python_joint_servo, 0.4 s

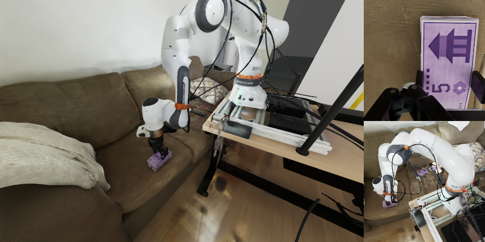R joints 53 65 3 -105 -15 169 -14, 296 468 213, 0 -1 -100, -99 14 0, 62. Camera -76 812 779, 44 -70 -56, -85 -53 0
arm.servo_j([0.923, 1.138, 0.045, -1.827, -0.257, 2.956, -0.239])
arm.gripper.move(0.062)

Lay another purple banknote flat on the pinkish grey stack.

arm.servo_j([0.894, 1.053, 0.047, -1.918, -0.249, 2.962, -0.230])
arm.gripper.move(0.088)
